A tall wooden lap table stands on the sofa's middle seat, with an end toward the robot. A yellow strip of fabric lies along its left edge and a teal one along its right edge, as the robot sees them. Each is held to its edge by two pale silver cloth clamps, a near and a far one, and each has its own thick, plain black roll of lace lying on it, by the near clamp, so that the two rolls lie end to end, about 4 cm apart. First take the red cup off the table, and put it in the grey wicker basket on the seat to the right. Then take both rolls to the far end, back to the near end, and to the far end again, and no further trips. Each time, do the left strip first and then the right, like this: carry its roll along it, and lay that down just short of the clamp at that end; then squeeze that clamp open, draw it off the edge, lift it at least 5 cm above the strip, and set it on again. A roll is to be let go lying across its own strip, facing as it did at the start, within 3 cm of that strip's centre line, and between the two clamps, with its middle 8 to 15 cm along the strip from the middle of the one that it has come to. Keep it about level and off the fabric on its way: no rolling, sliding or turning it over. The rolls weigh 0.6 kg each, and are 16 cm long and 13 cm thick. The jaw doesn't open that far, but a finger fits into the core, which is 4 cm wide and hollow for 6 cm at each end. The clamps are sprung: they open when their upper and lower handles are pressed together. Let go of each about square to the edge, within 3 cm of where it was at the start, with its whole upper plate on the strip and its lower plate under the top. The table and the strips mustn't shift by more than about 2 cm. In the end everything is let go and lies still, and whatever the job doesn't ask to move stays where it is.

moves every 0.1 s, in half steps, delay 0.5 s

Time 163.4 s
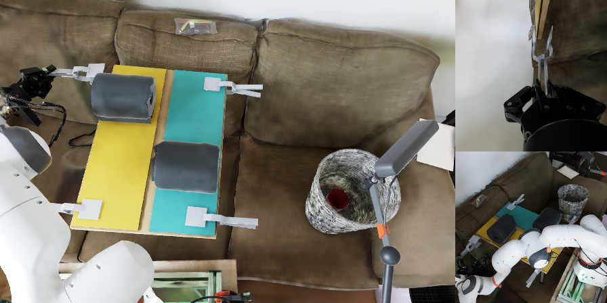C565 R363723429563501577498600500022e392655306

R527390476493506495490
R531418472491506495490
R528456470491504495490
R524482471493504495490
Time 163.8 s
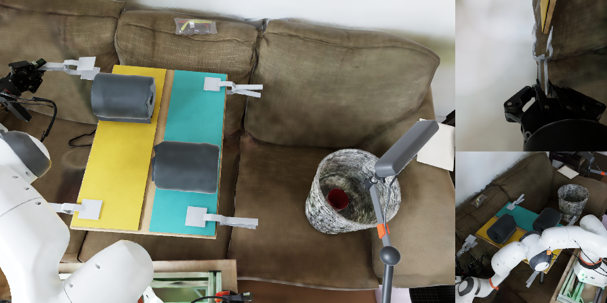C565 R360713431564499577498600502022e391654305

R521494473493504495490
R519498475493504495490
R517496478496504497490
R516492480496504497490
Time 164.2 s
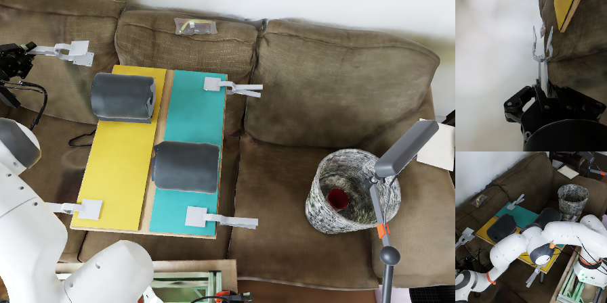C565 R361699431564499577498600503022e392643305

R512492480
R506496483
R502500486
R501504492
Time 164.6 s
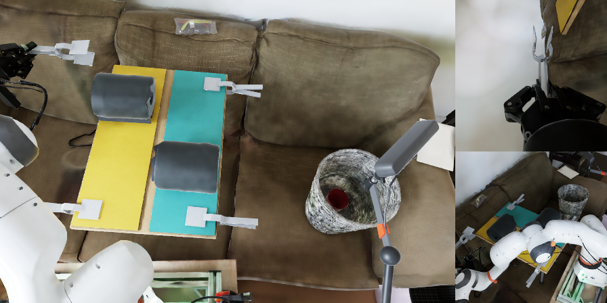C565 R362699430565500576499600501022e392640305

R502504498
hold
hold
R497500504
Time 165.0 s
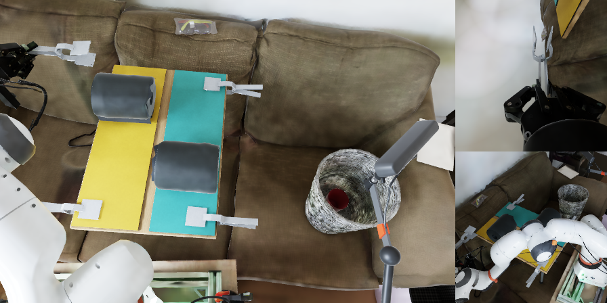C565 R363698428566501576499600500022e392637304

R496500502
R496500502
R496500502
R496500502
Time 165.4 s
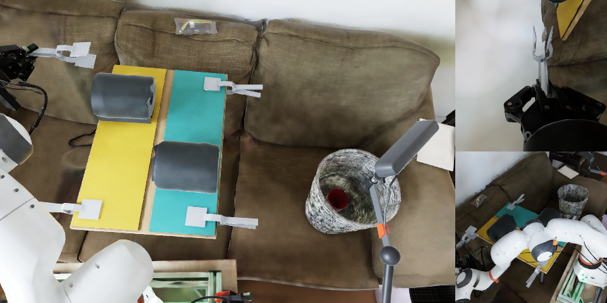C565 R364698428566500575501600499022e392636304

R496500502
R496500502
R496500502
R498502502
R498504502
R498504502
R498504502
R496520501
R494534501
R488572500
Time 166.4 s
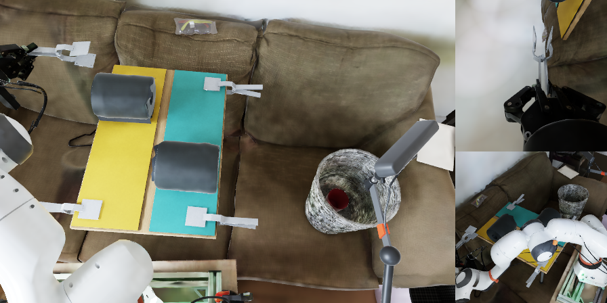C565 R363698428566500575500600500022e392638304

R482604498500500498490
R482624498
R484630500502500498490
R502604502
R519574504506502499490
R543536507506504499490
R562512510506504501490
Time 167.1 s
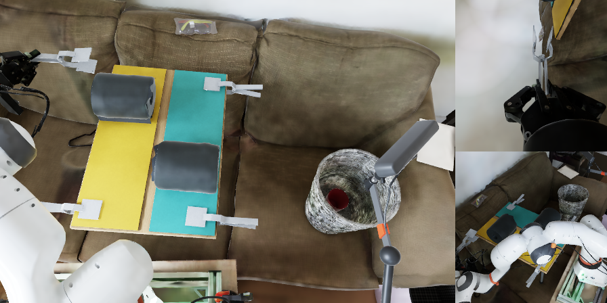C565 R362709427565501576502600498022e391645304

R582500510504504503490
R598498506504504503490
R605496501502504504490
R604494497
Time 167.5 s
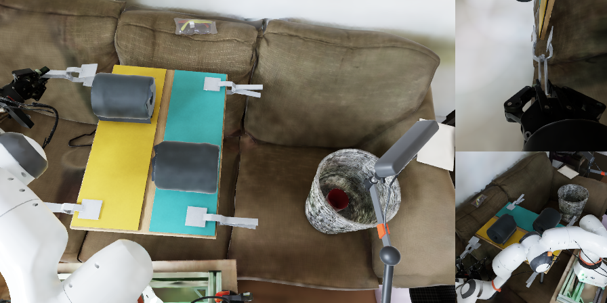C565 R363724426565499576504600497022e390657305

R592494494499500504490
R582494494
R563494492497498504490
R552494493499496504490
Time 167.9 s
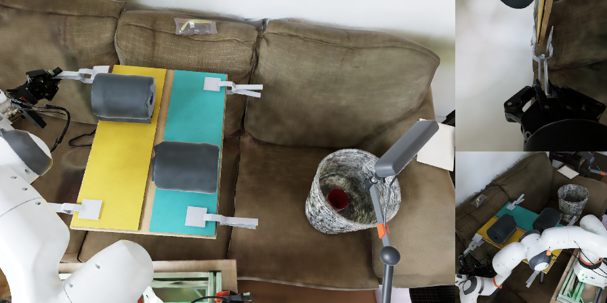C565 R376725428569497573505600500022e393655307

R533496494499496506490
R522498495499494506490
R514498496499494506490
R512496496499494506490
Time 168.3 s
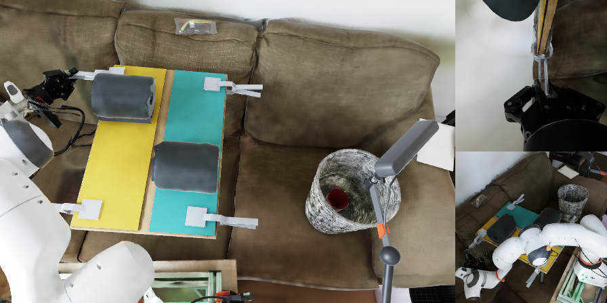C565 R386725428571496571505600500022e395650309

R510496499499494504490
R510496499499494504490
R512498498498496502490
R512504496
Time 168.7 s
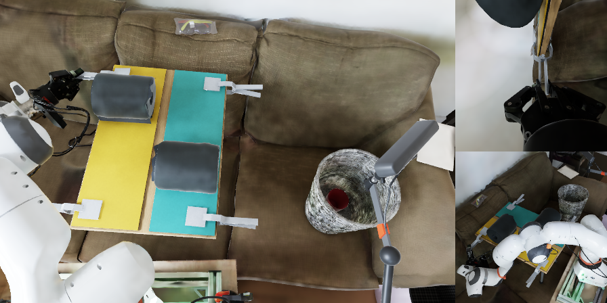C565 R389725428571497570505600500021e395647309

R511510495
R507512495
R503508496
R500504498
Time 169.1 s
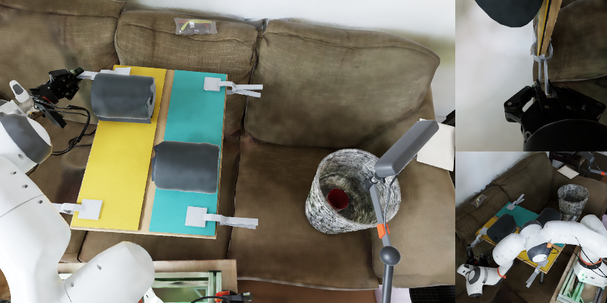C565 R390723428570498571502600501021e396645309

hold
R496498502
R496498502
R496498502
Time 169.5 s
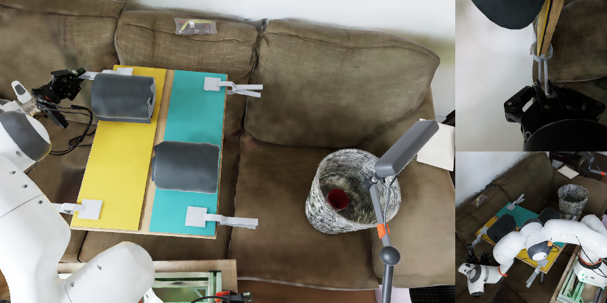C565 R391725427569498572503600500021e396643309

R496498502
R496500502
R496500502
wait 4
R500504498
R500504498
R500504498500500500540
R500504498500500500540
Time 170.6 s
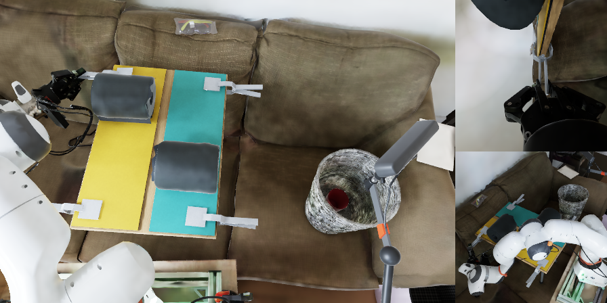C565 R391724428569498572502600500021e396643309

R500504500500500500540
R500502500500500500540
R500502500500500500533
R500500500500500500524
R489500489500500500516
R479500478500500500507
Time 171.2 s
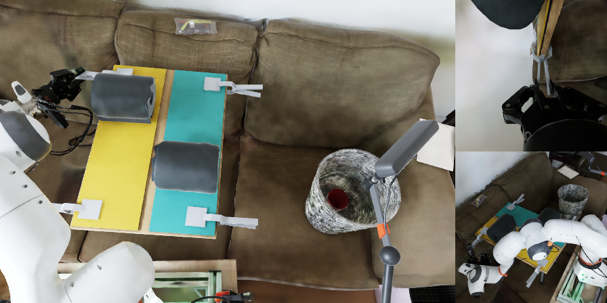C565 R391724427569498572502600500040e396643309

R460500459
R450500440
R459486429501510504500
R472472425501516508500
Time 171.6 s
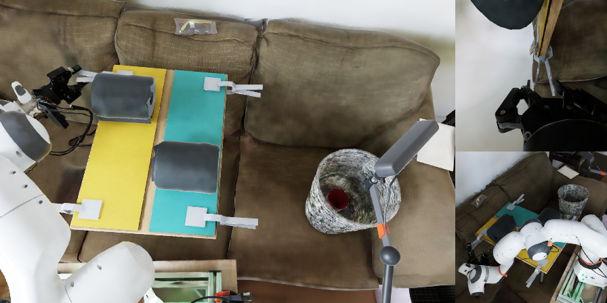C565 R390725427569498572502600500074e396643309

R500440421502532518500
R518410419504544528500
R540380416507556535500
R552366415509562541500
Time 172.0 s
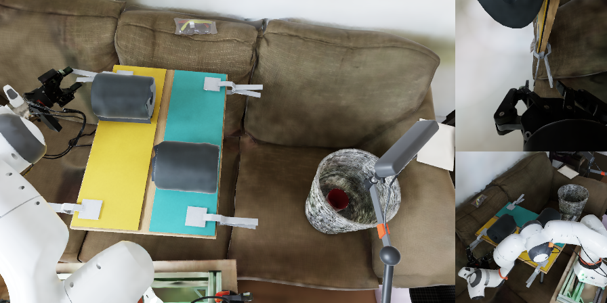C565 R383724422568498573502600500074e394642307

R568366415510568543500
R578372415512570545500
R591382420514572543500
R595388421515574540500
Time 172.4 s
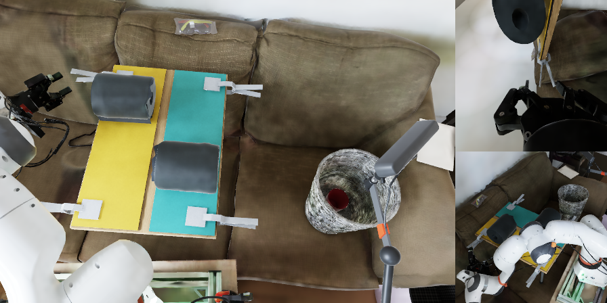C565 R382715411580503560494600503074e392637304

R601398423515576536500
R603406424514578534500
R607416426512580535500
R612424429512580533500
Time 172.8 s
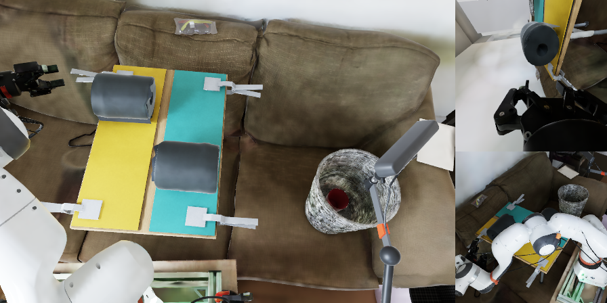C565 R391693401594517530478596514074e397625303

R618434432512582531500
R621442434512582529500
R623452436509584527500
R623460438507584525500
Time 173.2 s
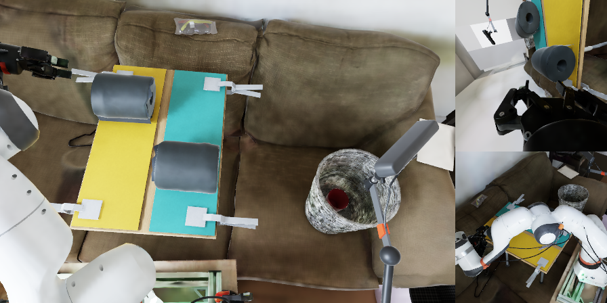C565 R407678391594533495470591530074e406616305

R623470438505584526500
R623478440503584524500
R621486440503584524500
R617490441503586524500
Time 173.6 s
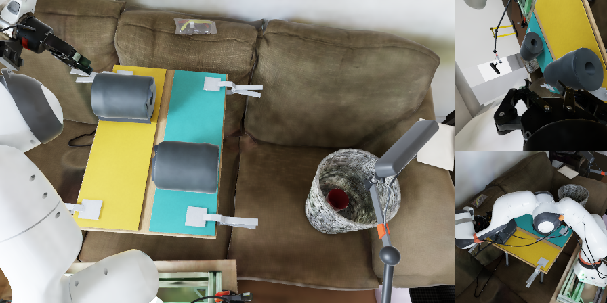C565 R430668383576548457474584548074e419610309

R615498441501586522500
R613500441499586522500
R609506442497586521500
R606512442497586521500
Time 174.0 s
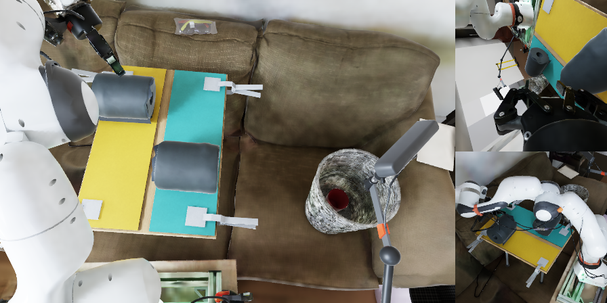C565 R449666377550556434484581556074e433607312

R602520443492586519500
R600526443490586519500
R595536439486588520500
R593540440483588522500
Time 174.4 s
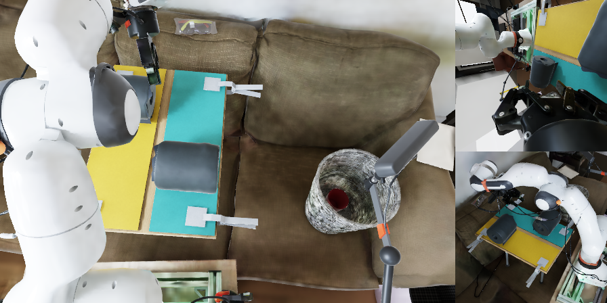C565 R470667369511560421498580560074e449606313

R587542439479586525500
R581544437477586525500
R573548438475584527500
R567548437474584530500
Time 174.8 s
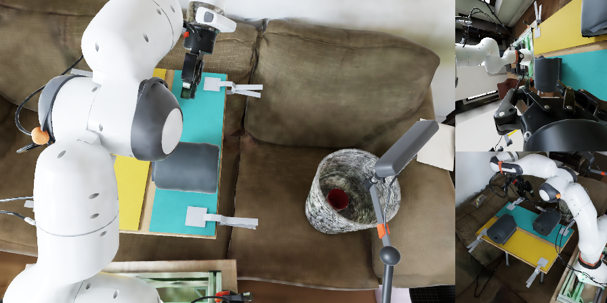C565 R488671361470558424514581556074e466608312

R554548437470582534500
R546548436468582536500
R532550437467578541500
R523548441467576543500
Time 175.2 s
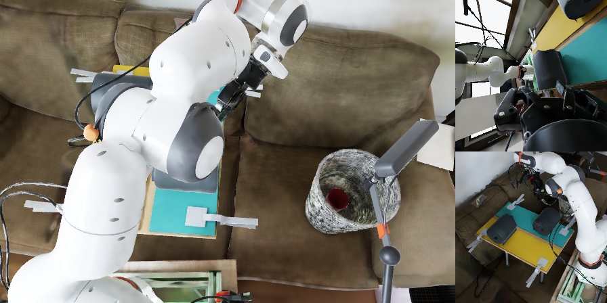C565 R506680350430544444524589539074e485615308

R506540451471566542500
R493532461473556540500
R483516476480542531500
R476504487483530522500
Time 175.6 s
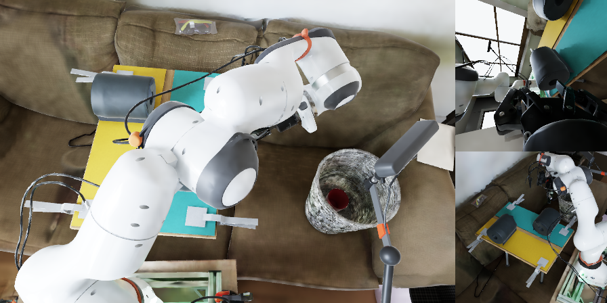C565 R515688340409526469521596520074e497620303

R478490499488518514500
R485484506489512507500
R491480509492508503500
R493480509492506503500
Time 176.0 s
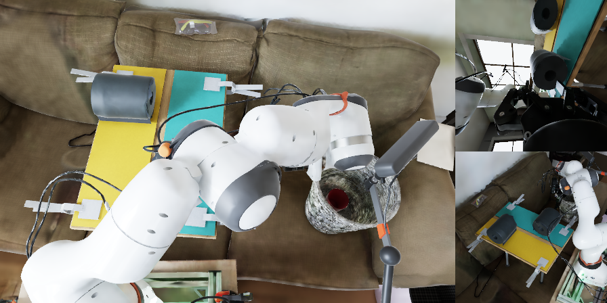C565 R516698332400504497504600505074e505625298

R493480507492506503500
R493480507492506503500
R495480505494506503500
R494484503
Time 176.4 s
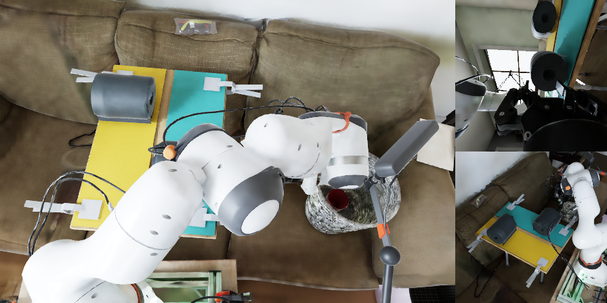C565 R515699331400501500501600503074e506625297

R496488501
R498494498
hold
hold
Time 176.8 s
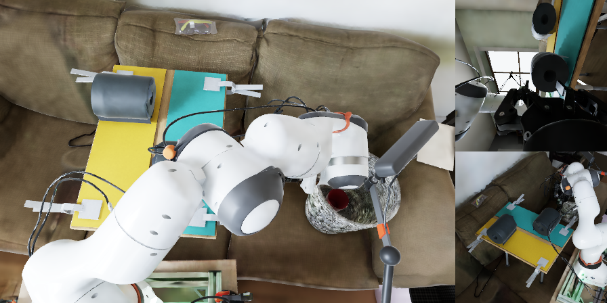C565 R515697332400500502500600501074e506625297

R500504500
R500506502
R502504502
R502504502
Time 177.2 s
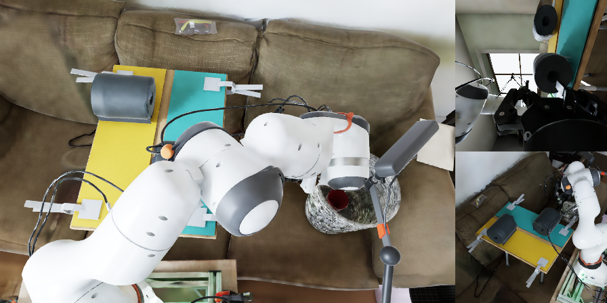C565 R514695332400499503499600500074e506623297

R502504500
R502504500
R502504500
R502504500
R502504500
R502504500
R502504500
R502504500
R502504500
R492502501
R482500500
R468500500500502500500
R456498500
R445494499
R443488497
R441486497504504498500
R443486497504504498500
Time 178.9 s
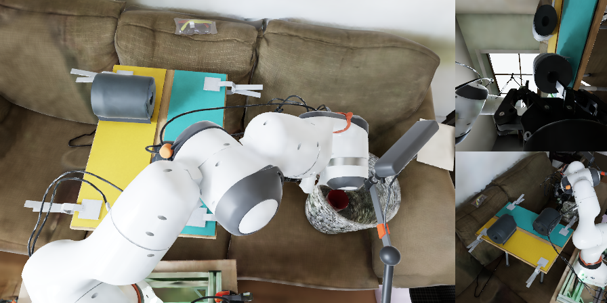C565 R513696332400499503499600499074e505622297

R445486497504504498500
R447486497
R451488496
R453490498
